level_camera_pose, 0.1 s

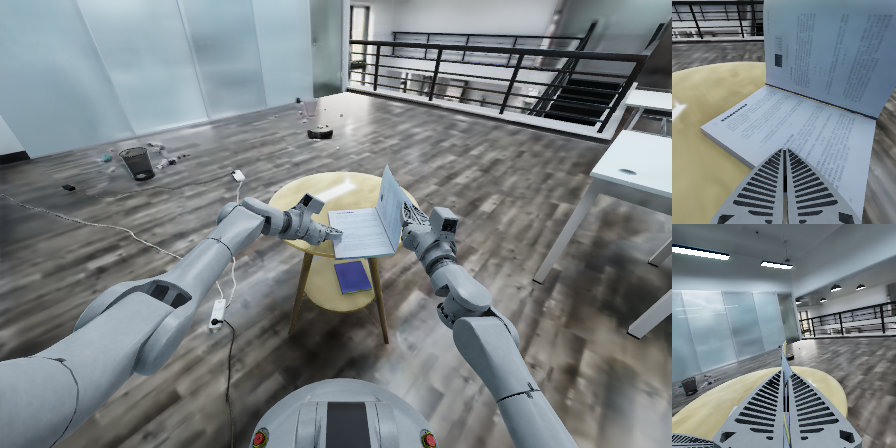R 201 409 650, -11 -1 99, 98 19 11, 3. L 13 556 707, 63 57 53, 64 1 -77, 0. Base. Camera 584, 0 59 81, 100 0 0
R550602413489499599598519511003 L503639427563557553564501423000 B500500500

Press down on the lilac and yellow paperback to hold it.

R553603413489499599596526511001 L503640426563558553564501423000
